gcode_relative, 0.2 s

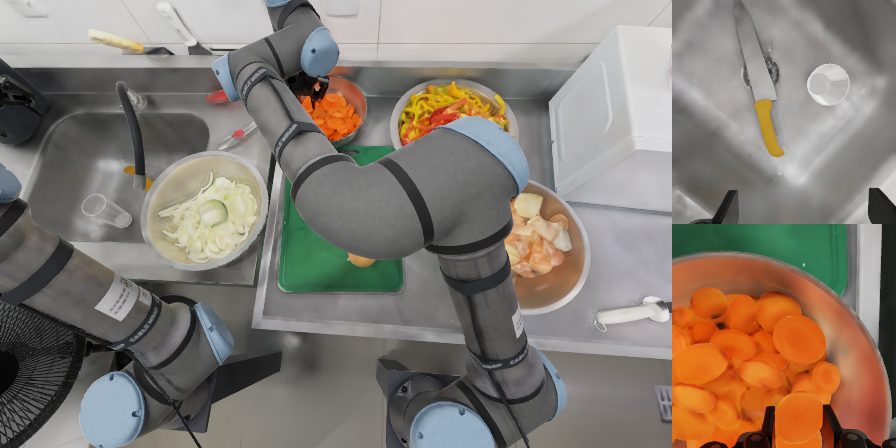R 737 45 308, 0 0 -100, 1 100 0, 35. L 573 712 408, 0 0 -100, -67 74 0, 88. Camera 152 -118 1020, 32 7 -94, 8 -100 -5

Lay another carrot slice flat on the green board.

T1 G91 G1 X-40.4 Y-4.5 Z28.7 A0.0 B-0.3 C-0.9 S0.1
